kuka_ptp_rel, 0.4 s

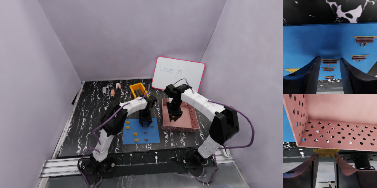R joints 27 97 82 -77 -1 27, 235 -169 131, -3 -1 -100, -1 -100 1, 25. L joints -45 125 95 -61 2 -43, 254 10 23, -2 -2 -100, -2 -100 2, 33. Camera -124 68 826, 64 -4 -76, -5 -100 1

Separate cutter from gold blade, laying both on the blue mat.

R: GRIP(0.0)
L: PTP_REL {A1 0.01, A2 -0.26, A3 -0.49, A4 0.80, A5 0.21, A6 -0.11}
L: GRIP(45.6)
